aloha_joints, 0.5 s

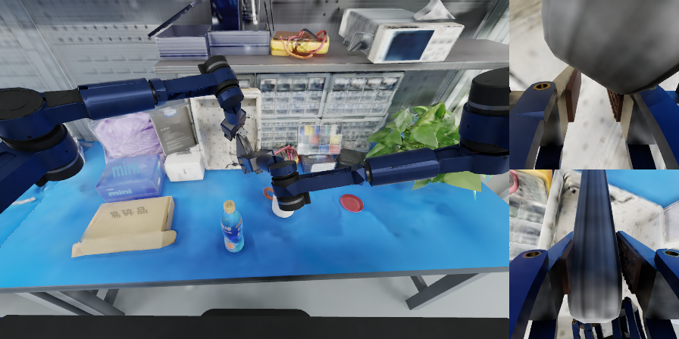R joints -9 81 -79 -160 -58 87, 623 31 152, 79 28 -54, -40 91 -11, 30. L joints -10 86 -41 113 -64 -118, 716 81 192, 68 7 -73, -61 60 -51, 22. Torso joints 28. Base. Camera 19 0 644, 73 1 -68, 1 -100 0
[-0.175, 1.496, -0.716, 1.967, -1.120, -2.051, 0.29, -0.151, 1.415, -1.370, -2.787, -1.012, 1.526, 0.39, 0.028, 0.000, 0.000, 0.000]

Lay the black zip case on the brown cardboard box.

[-0.195, 1.412, -0.832, 1.967, -1.146, -2.076, 0.66, -0.151, 1.415, -1.370, -2.787, -1.012, 1.525, 0.26, 0.028, 0.000, 0.000, -0.001]
